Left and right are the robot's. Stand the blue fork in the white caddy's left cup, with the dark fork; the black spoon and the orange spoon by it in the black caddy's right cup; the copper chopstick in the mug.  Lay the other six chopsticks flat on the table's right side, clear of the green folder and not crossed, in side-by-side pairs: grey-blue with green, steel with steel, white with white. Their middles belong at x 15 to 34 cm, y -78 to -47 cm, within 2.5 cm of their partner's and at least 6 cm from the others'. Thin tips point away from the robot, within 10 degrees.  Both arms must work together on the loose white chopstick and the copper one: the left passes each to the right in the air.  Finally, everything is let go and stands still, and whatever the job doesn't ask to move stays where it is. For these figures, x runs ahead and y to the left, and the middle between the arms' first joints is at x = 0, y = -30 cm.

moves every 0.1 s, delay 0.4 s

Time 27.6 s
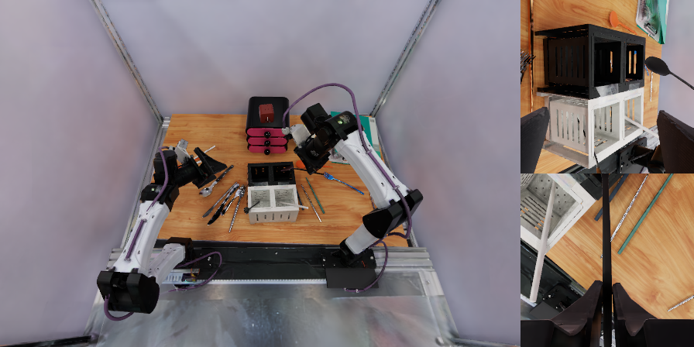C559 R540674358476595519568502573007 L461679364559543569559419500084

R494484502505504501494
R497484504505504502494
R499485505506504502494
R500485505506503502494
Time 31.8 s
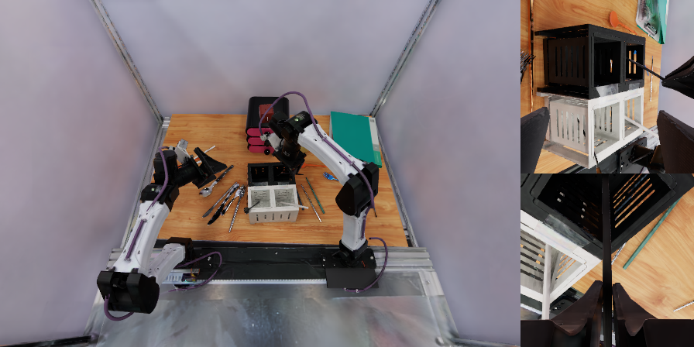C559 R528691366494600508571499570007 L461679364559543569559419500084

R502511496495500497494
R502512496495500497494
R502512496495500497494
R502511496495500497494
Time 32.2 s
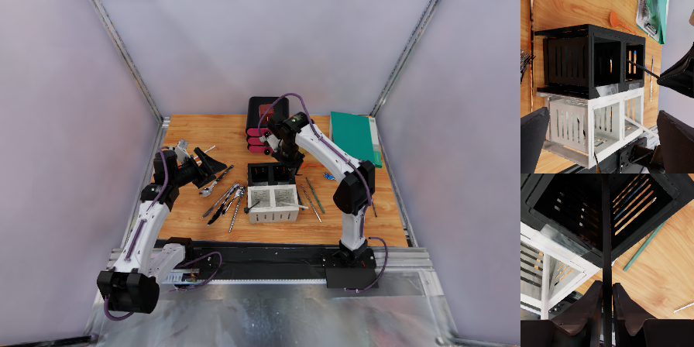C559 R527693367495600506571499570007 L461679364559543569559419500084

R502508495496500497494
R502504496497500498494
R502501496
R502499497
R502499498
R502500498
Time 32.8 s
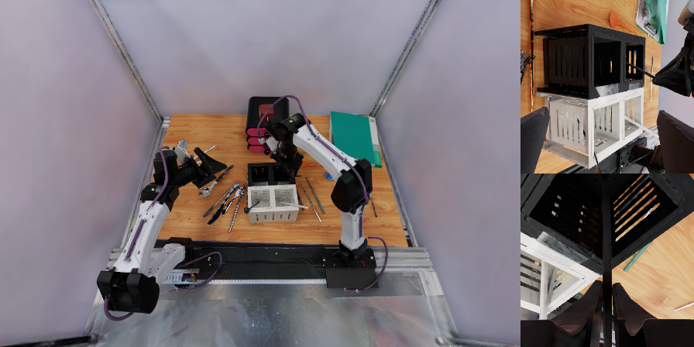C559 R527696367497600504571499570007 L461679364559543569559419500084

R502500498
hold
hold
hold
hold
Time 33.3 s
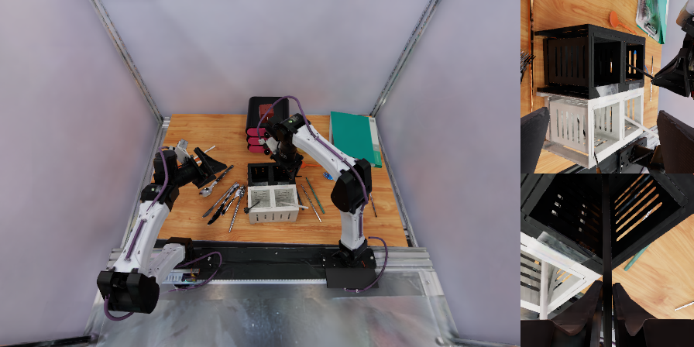C559 R527696367498600503571500570007 L461679364559543569559419500084

R500499500501501500515
R500499500501501500515
R500499500501500500513
R499498501
R499498501
R499498501
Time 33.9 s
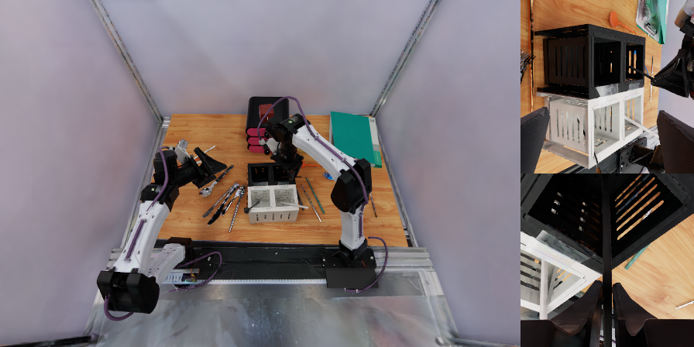C559 R528697366498600502571500570013 L461679364559543569559419500084

R499498501
R499496501
R499495501
R502484504502499501500
R504474507503498502500
R512474520507494503500
R521482531509490503500
R523493529507490501500
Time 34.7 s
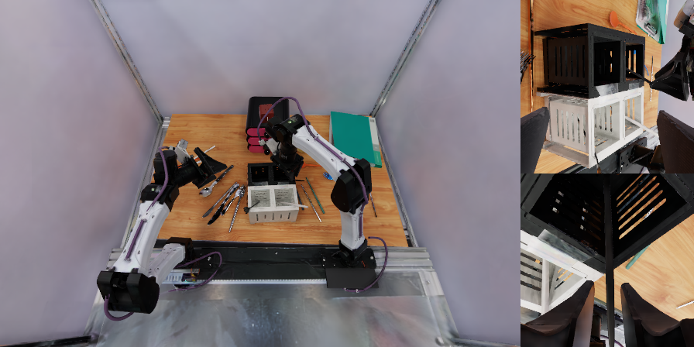C559 R528697366498600502571500570020 L461679364559543569559419500084

R527497536510489502500
R526500540513487504500
R526503544515485505500
R528503547517484506500
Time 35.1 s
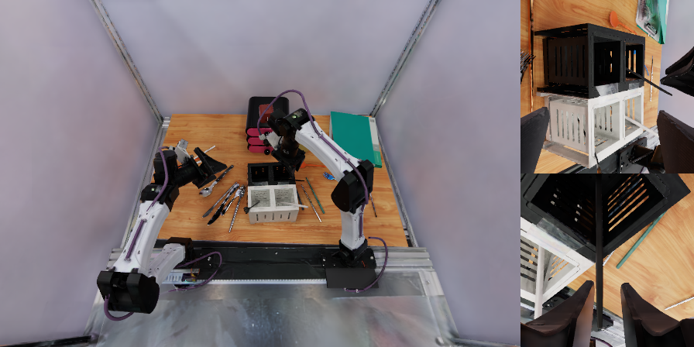C559 R529691370496600506568499573020 L461679364559543569559419500084

R526503550518483506500
R523503549518483506500
R519511547515481506500
R516518544512480505500
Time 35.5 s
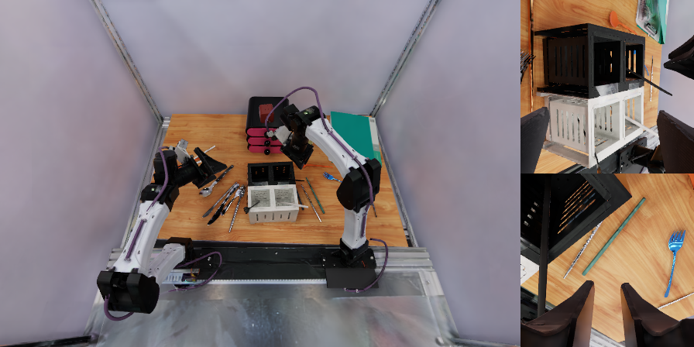C559 R538693378493599512561494579020 L461679364559543569559419500084

R512521538509481504500
R509528533505481502500
R506537528501482501500
R506549524497482499500
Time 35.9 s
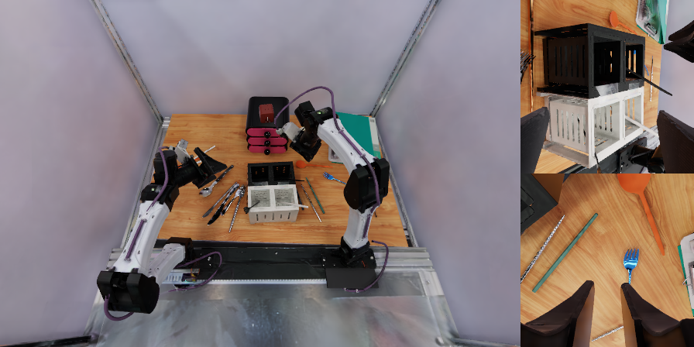C559 R546697389488597521550487586020 L461679364559543569559419500084

R505543518496486499500
R506539516497487499500
R505533516498488500500
R505532515498489500500
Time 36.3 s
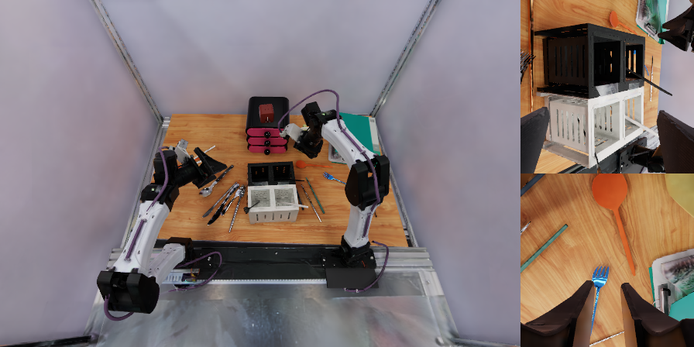C559 R550704397484596522536484592020 L461679364559543569559419500084

R506533513497490500500
R505529510497491500500
R505523509498493501500
R504520508499494501500
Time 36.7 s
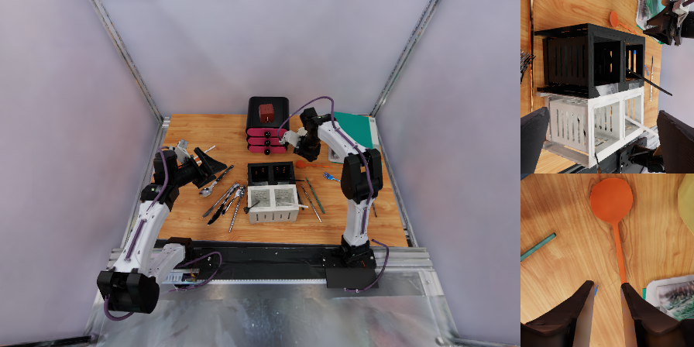C559 R551714400485597516524488596020 L461679364559543569559419500084

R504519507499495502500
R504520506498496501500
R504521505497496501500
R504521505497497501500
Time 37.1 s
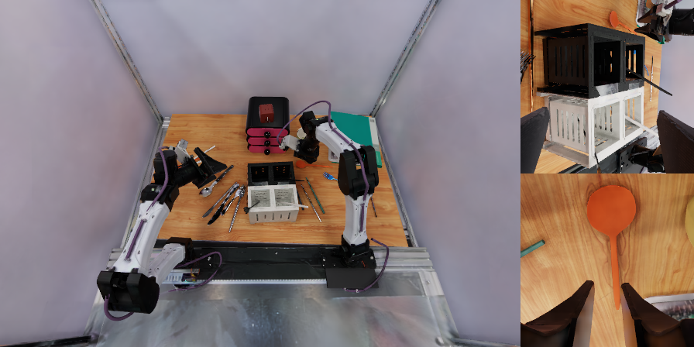C559 R552721401486598513516490598020 L461679364559543569559419500084

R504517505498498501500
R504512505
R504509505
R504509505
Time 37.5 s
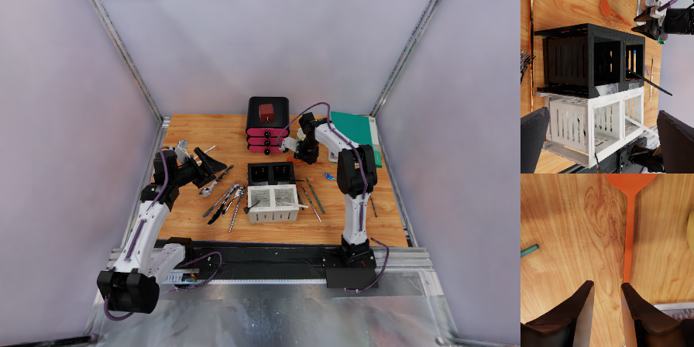C559 R552724402486598511512491599020 L461679364559543569559419500084

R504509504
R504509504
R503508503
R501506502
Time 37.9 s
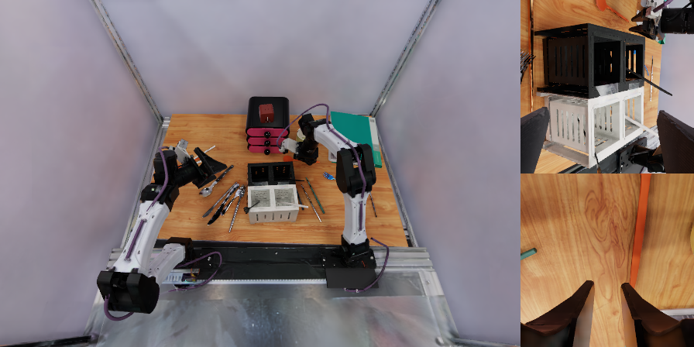C559 R552725402486599510511491599020 L461679364559543569559419500084

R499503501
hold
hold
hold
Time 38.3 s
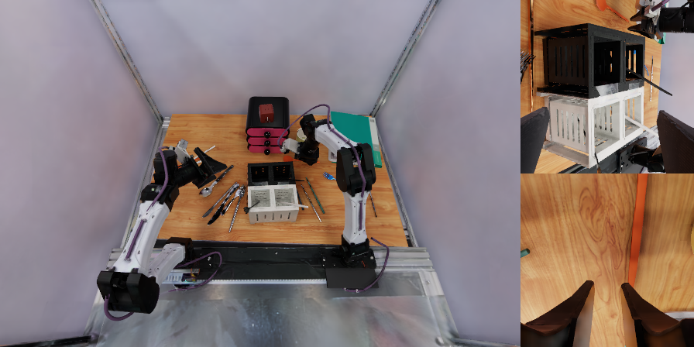C559 R553727403486599510511492599020 L461679364559543569559419500084

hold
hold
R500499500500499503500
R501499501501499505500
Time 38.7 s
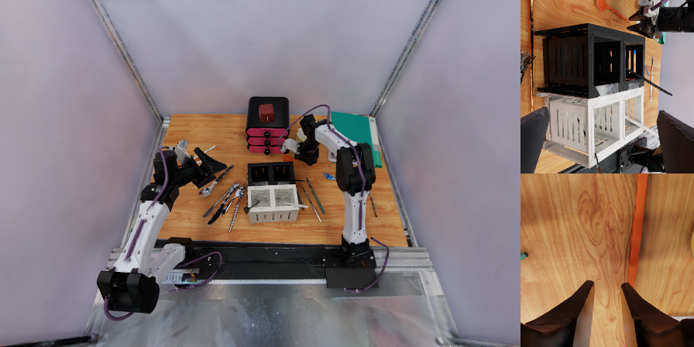C559 R553728403485598510511492599020 L461679364559543569559419500084

R502498502503498511500
R504497503505498516500
R503493506507497521500
R500483510510496525500
R496476515513495527500
R494474514514494528500
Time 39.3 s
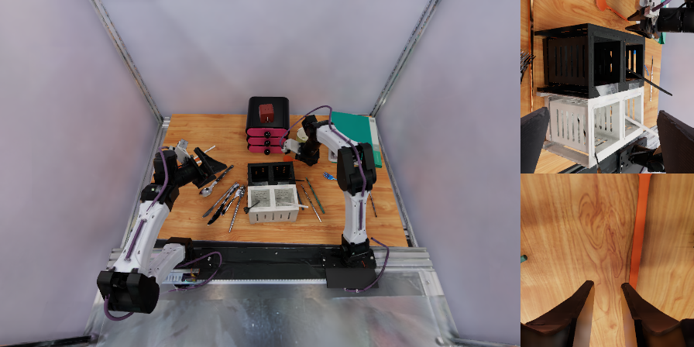C559 R553730403480598508510494599020 L461679364559543569559419500084

R493476513514494529500
R492478511513494529500
R492477511513494528500
R492476511513494527500
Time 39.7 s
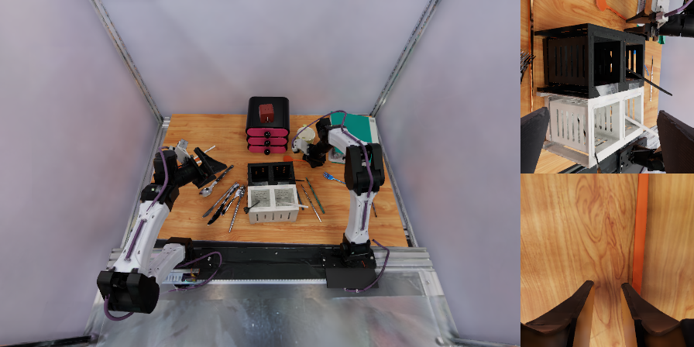C559 R557732404460591510512494599020 L461679364559543569559419500084

R491478509512495523500
R491481506510495519500
R491485503507496513500
R491487502505497509500
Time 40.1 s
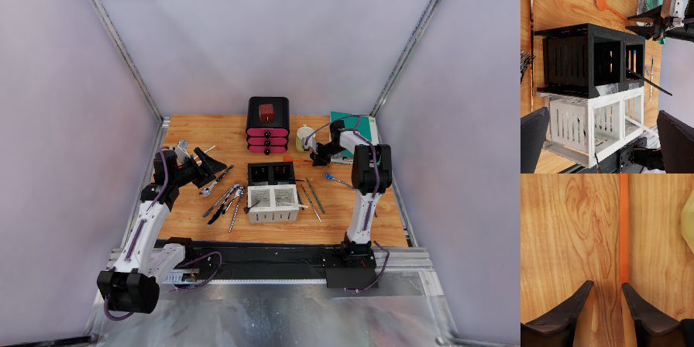C559 R558731406439578516512489599020 L461679364559543569559419500084

R493490501503498506500
R495492500502499504500
R496493499501499503500
R496493499501499503500
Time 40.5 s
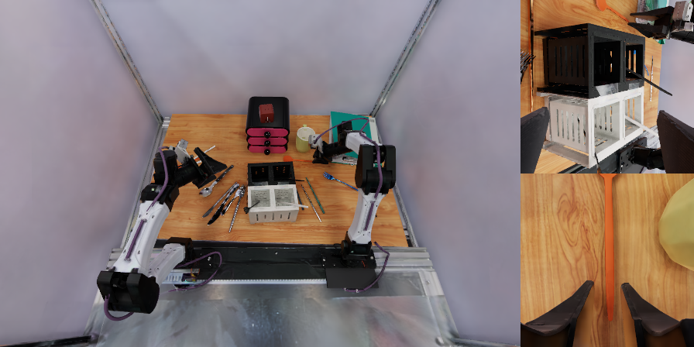C559 R557728408427566519511484598020 L461679364559543569559419500084

R497494499
R498495499
R499496499
R500496499
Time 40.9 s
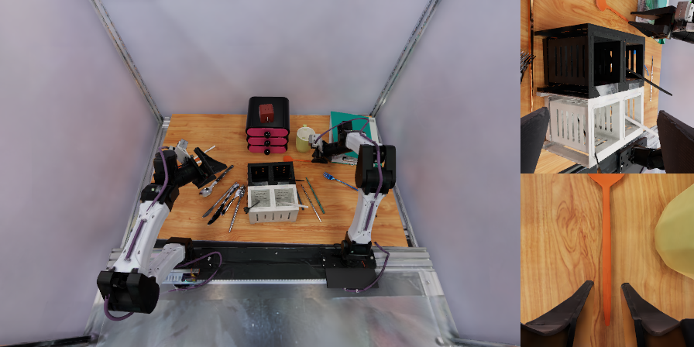C559 R556727408426564519511483598020 L461679364559543569559419500084

R500497499
R501497499
R501497500
R501497500
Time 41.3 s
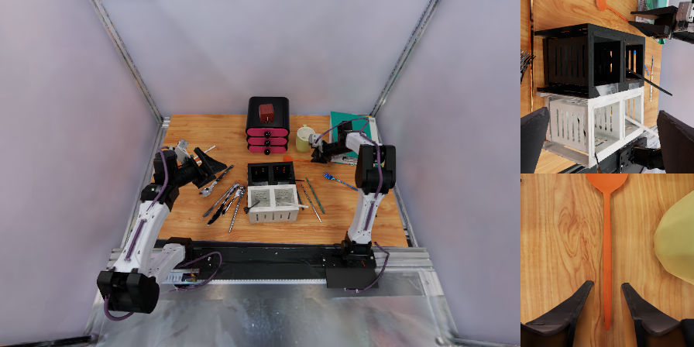C559 R555727408424562519510483598020 L461679364559543569559419500084

R501496500
R501497500
R500498500
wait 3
R501506501
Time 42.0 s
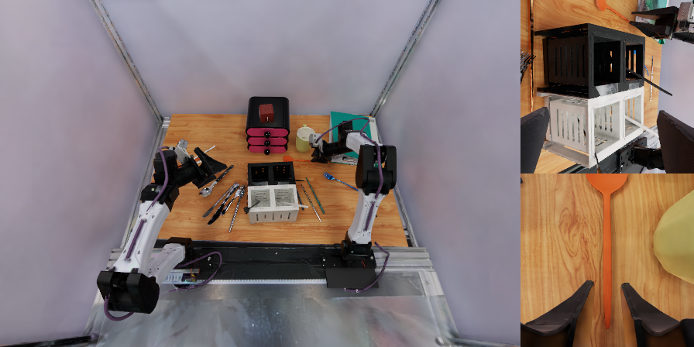C559 R556726408424562519510482598020 L461679364559543569559419500084

R502511502
R502514502
R502517503
R502519503
R502521503
R502524503
R502526502
R501525501
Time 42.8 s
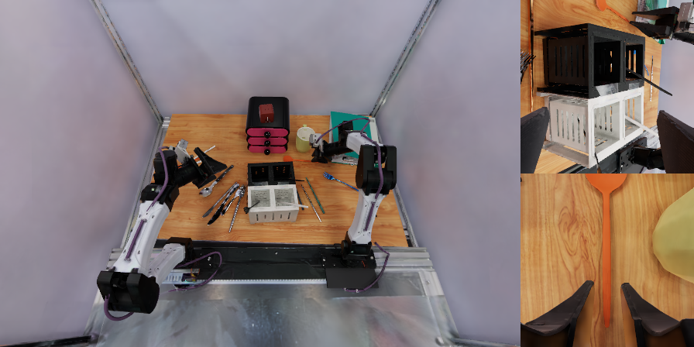C559 R556726408424562520510481598020 L461679364559543569559419500084

R501521501
R501518501
R501517501
R501517501
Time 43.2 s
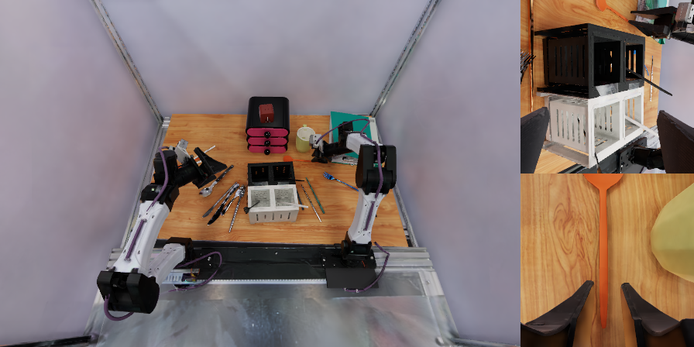C559 R556728409424562520510481598020 L461679364559543569559419500084

R501517501
R500515500
R500509500
R500502501
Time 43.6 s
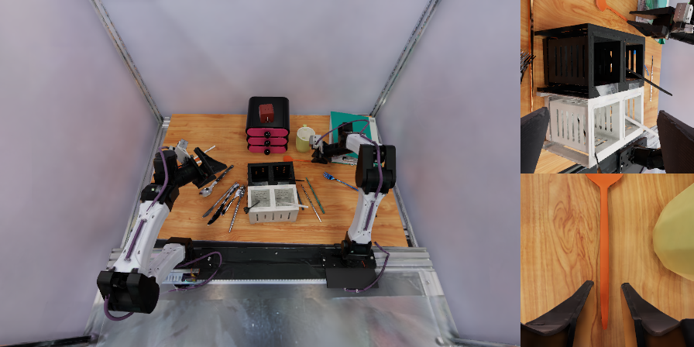C559 R556729409424562520510481598020 L461679364559543569559419500084

hold
hold
R500502500
R500504500
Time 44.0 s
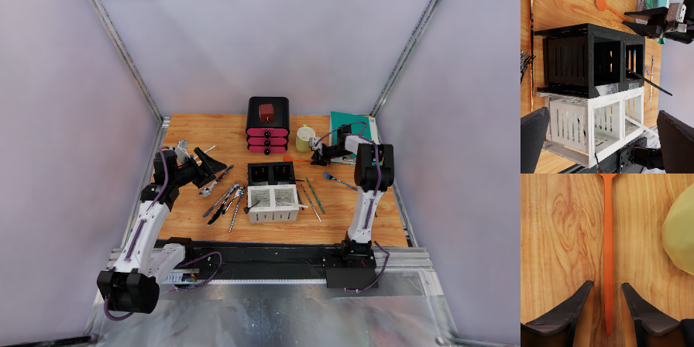C559 R556733409424562519510482598020 L461679364559543569559419500084

R500504500
R500503500
R500503499
R500503499
R500503499
R500503499
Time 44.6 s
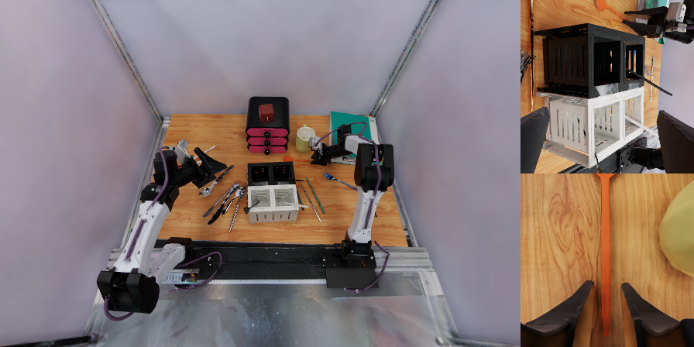C559 R556733410424562520510482598020 L461679364559543569559419500084

R500503499
R500503499
R500503499
R500503499
R500504499499500499479
R500505499499500499479
R501504500499500499488
R501504500499500499494
R501504499499500499494
R501504499499500498494
R501499498
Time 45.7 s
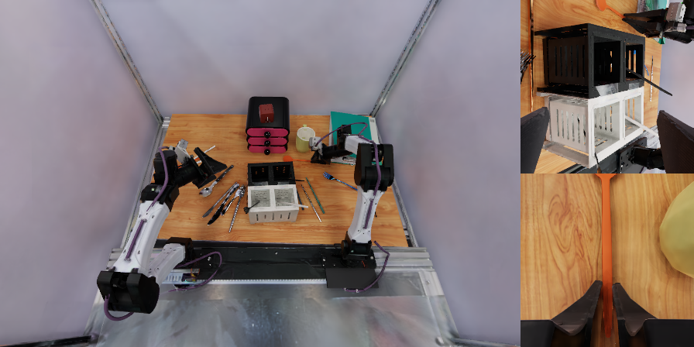C559 R556733410423561520510482598007 L461679364559543569559419500084

R501494497
R499476492500502496494
R497458486500503493494
R493437478502506486494
R490418475505508481494
R488429482506506485494
R489431480506508484494
R493440475502512482494
R493435469501514478494
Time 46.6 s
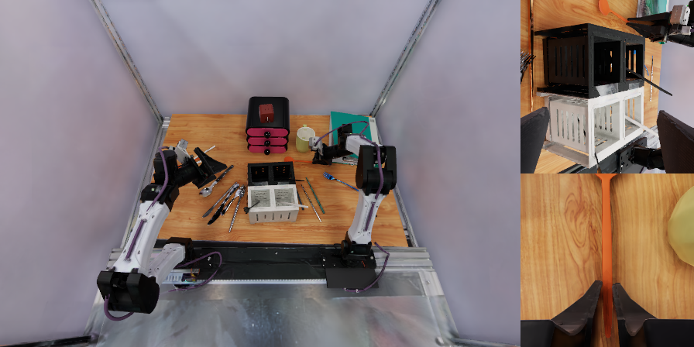C559 R557730406427565520512484598007 L461679364559543569559419500084

R489420466505514476494
R495431478506512483494
R500429479507514482494
R502431475506515481494
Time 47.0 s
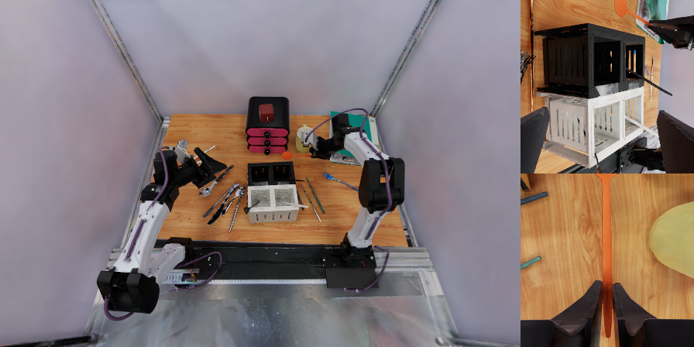C559 R552711401439574527512475596007 L461679364559543569559419500084

R497428467506516477494
R490423459509514477494
R494440453509515478494
R500457450508517480494
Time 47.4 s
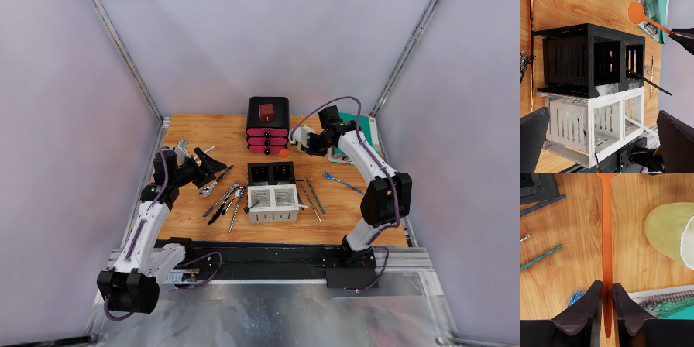C559 R547693393458585533514470594007 L461679364559543569559419500084

R503468451508517481494
R502471457509516484494
R502471465511515488494
R504473472511513491494
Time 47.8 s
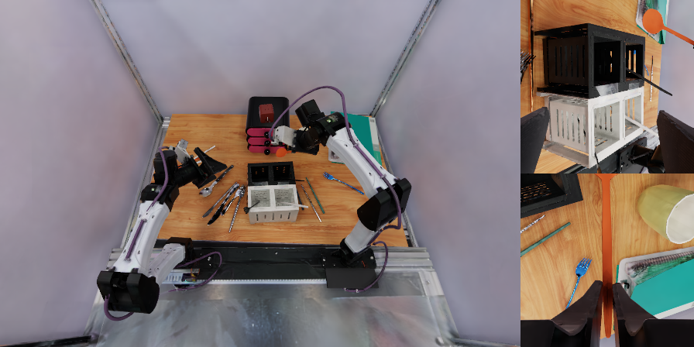C559 R538678383479590539511463592007 L461679364559543569559419500084

R505476478511512493494
R505477483510510495494
R504478487510509496494
R503480491509508497494
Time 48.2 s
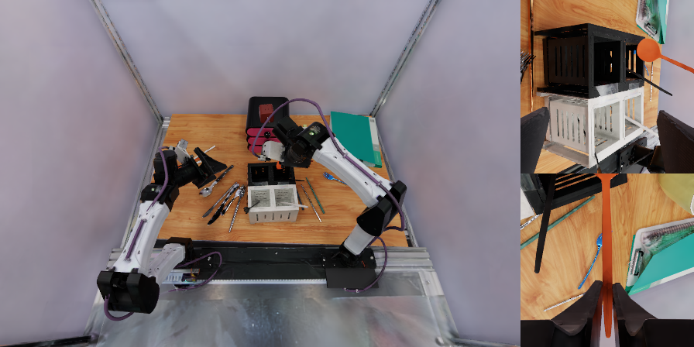C559 R534676369498591541511460591007 L461679364559543569559419500084

R502481492508507498494
R502481493508506498494
R502480493508505499494
R502480493508505498494
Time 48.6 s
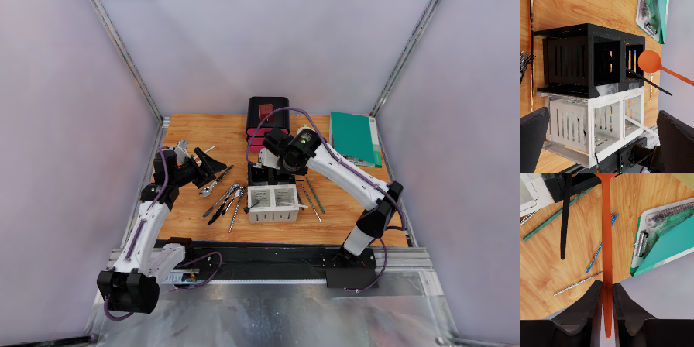C559 R533675363507590543513456589007 L461679364559543569559419500084

R502480495508504499494
R503481498508504500494
R505481500508503501494
R506481501508503501494
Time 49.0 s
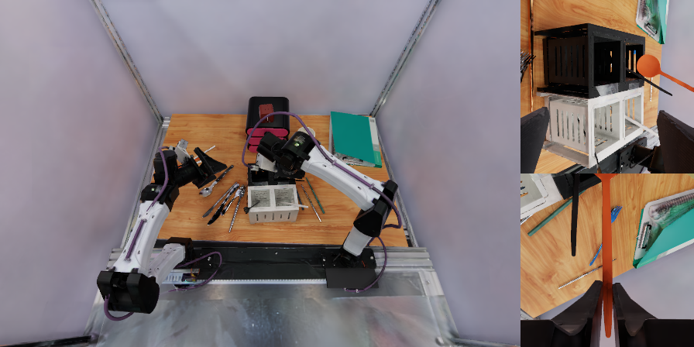C559 R532675360511589544513455588007 L461679364559543569559419500084

R505481501507502502494
R505481501507502502494
R504483500507501502494
R503486500505501502494
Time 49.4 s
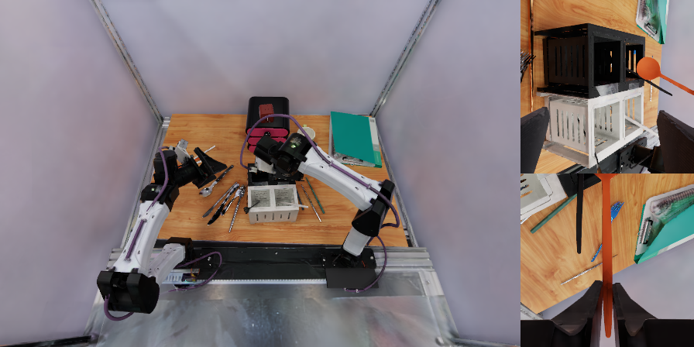C559 R532675359513589544514454588007 L461679364559543569559419500084

R503490499503500502494
R503493499
R502496500
hold
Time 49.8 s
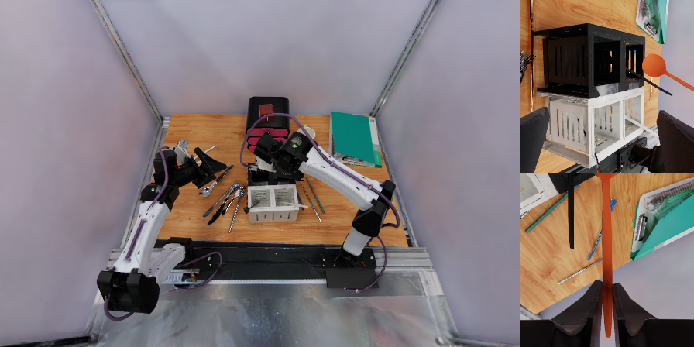C559 R532672359514587548515451586007 L461679364559543569559419500084

hold
R499502501
R499502501
R499502500
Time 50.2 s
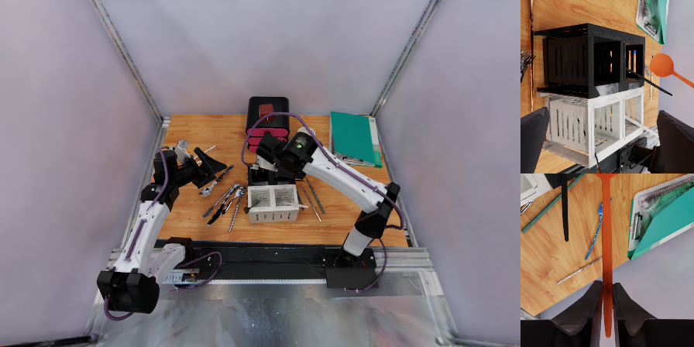C559 R533670359512586550516449584007 L461679364559543569559419500084

R499502500
R499502500
R499502500
R499502500
R498502500
R499502500
R499502500
R499502500
R499502500
R499502500
R498505501499500499494
R497509502498500498494
R495518504495500495494
R493527507492500492494
R490538510490500489494
R489543512488501488494
R493534510491501491494
R494530510492501493494
R495523509494501495494
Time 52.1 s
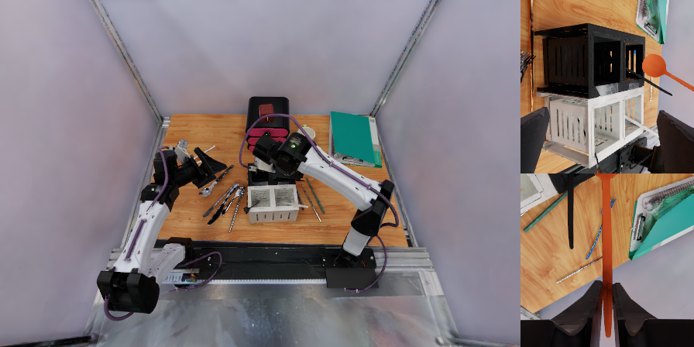C559 R531674360516587546513452587007 L461679364559543569559419501084

R495522509494501495494
R495521509494501495494
R496518508495501496494
R497512506496501497494
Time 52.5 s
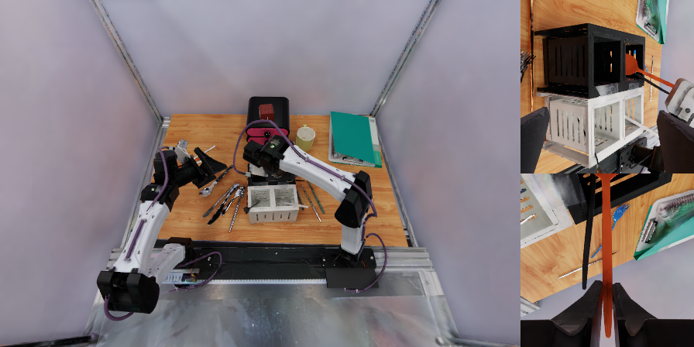C559 R528685362526589537508459591007 L461679364559543569559419501084

R499509505497501497494
R500509504497501497494
R501509504497501497494
R501509504496501497494
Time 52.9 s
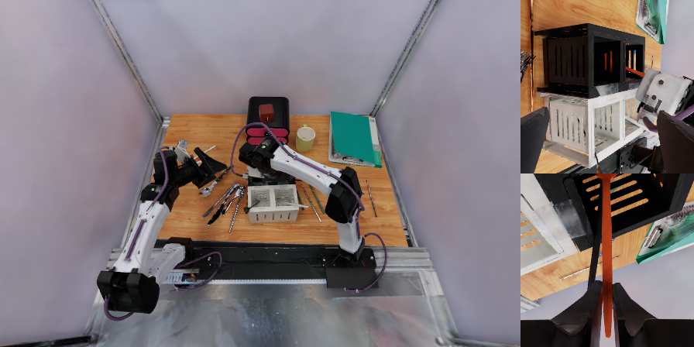C559 R526692365530590533506464593007 L461679364559543569559419501084

R501509504496501497494
R502506503497501497494
R504503502498501497494
R504501501
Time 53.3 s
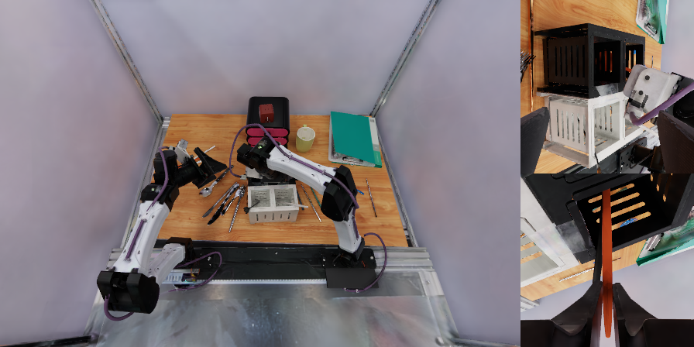C559 R524695366531590531506465594007 L461679364559543569559419501084

R504500501
R505500501
R505500501
R505500500
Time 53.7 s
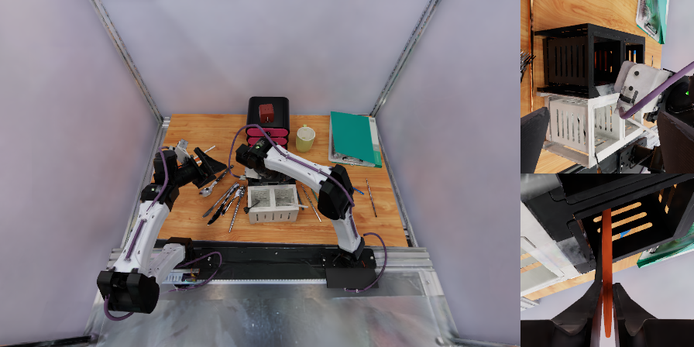C559 R523697366532590530505467594007 L461679364559543569559419501084

R504499500
R504499499
R503499499
R503500499
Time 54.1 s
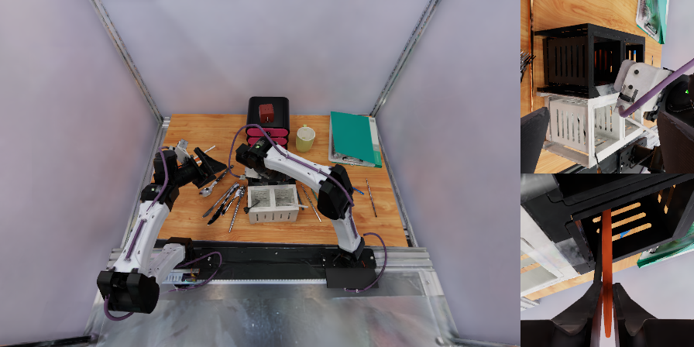C559 R524697367533590530505467594007 L461679364559543569559419501084

R502500499
hold
hold
hold
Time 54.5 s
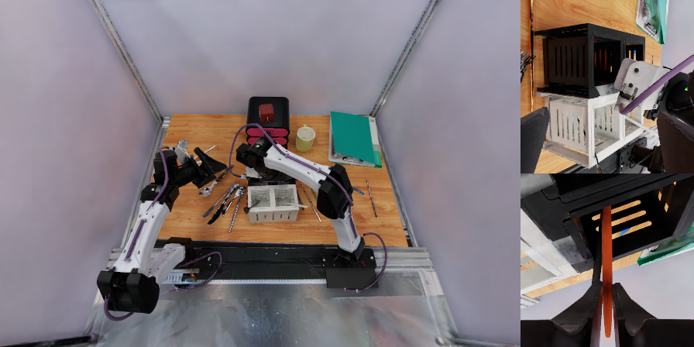C559 R524697367534590529506468594007 L461679364559543569559419501084

hold
R500500500500500500515
R500500500500500500515
R500500500500500500513
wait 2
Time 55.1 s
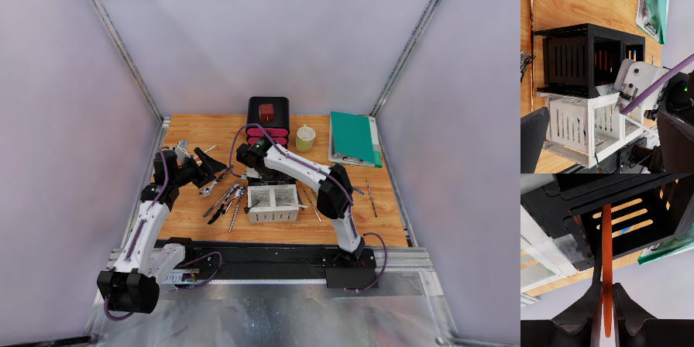C559 R524697367534590528506468595007 L461679364559543569559419501084

hold
hold
R499499501
R500498501
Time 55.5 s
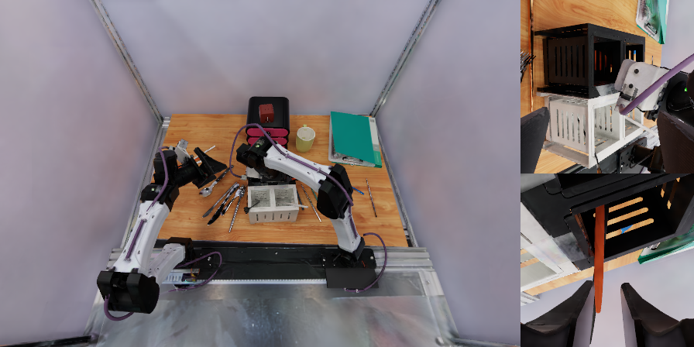C559 R525697366535590528505468595020 L461679364559543569559419501084

R502488502
R504478504500501501500
R514478514499502502500
R525483521498504503500
R528492518497503501500
R529498519497503503500
R525502519497502505500
R527506522497503506500
